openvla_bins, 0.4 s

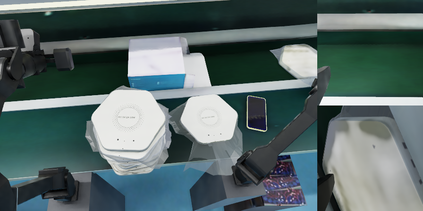R 730 -161 906, 29 -14 95, -33 91 24, 86. L -346 -148 638, -8 -34 94, 100 -8 5, 86. Camera 764, 0 -50 -86

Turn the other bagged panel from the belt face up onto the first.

129 131 133 128 128 128 255 128 128 128 128 128 128 255
